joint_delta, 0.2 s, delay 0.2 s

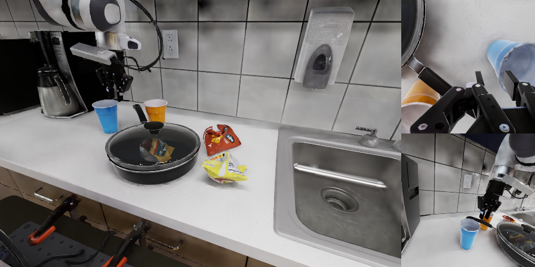R joints 6 15 13 -123 8 142 10, 551 205 155, 3 16 -99, 0 99 16, 32. Camera 3 -312 370, 84 29 -46, 34 -94 1

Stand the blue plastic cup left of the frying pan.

R501525505534514484503501
